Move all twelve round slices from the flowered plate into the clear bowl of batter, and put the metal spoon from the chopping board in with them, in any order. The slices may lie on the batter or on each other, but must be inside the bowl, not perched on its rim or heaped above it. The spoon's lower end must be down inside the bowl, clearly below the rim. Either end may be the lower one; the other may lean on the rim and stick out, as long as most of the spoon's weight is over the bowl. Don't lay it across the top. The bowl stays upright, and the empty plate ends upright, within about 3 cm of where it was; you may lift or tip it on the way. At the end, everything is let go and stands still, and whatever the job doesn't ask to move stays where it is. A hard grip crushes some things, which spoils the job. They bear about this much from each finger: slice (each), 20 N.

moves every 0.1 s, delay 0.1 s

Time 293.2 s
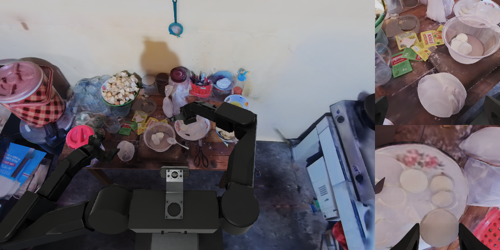C559 R498776420490594534468465588040e559694369 L411750367549557566580500440099e354710267

R437474460494498506500
R438482460494499505500
R441489458493500505500
R443501458493500505500
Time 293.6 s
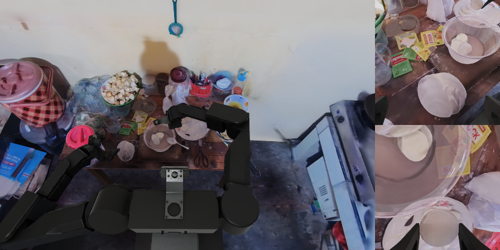C559 R474770405485596525475472592040e549697370 L411750367549557566580500440099e354710267

R444513455491499505500
R457522462491499504500
R469522475494500503500
R486524492496502502500
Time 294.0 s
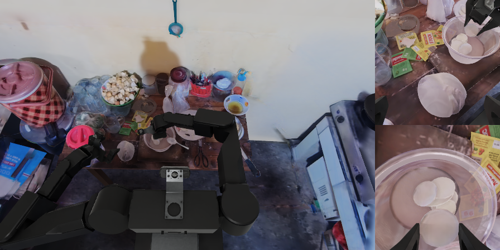C559 R459777392481597516474479594040e540703370 L411750367549557566580500440099e354710267

R494527499496503501500e492523496
R499524501497502500500e495520496
R498520499498502501500
R498507502
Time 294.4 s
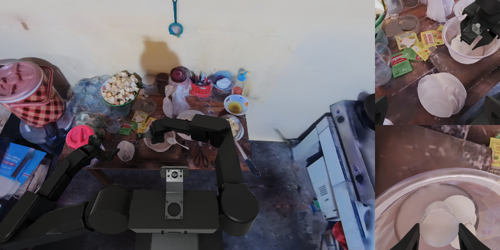C559 R458787390480597512477484596040e537710369 L411750367549557566580500440099e354710267

R498501502
R498500501500500500515
R498500501500500500515
R498499500500500500510
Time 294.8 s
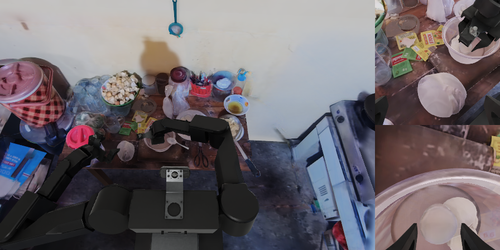C559 R458788391480597512478484596053e537711369 L411750367549557566580500440099e354710267

R498499499
R498499499
R498499499
hold
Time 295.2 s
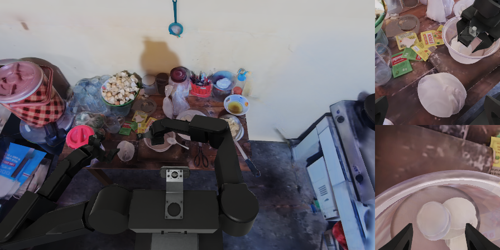C559 R457788391480597512478484596054e536711369 L411750367549557566580500440099e354710267

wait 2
R501486501502499500500
R502473502504499500500
R508456508506498501500
R516442516508498501500
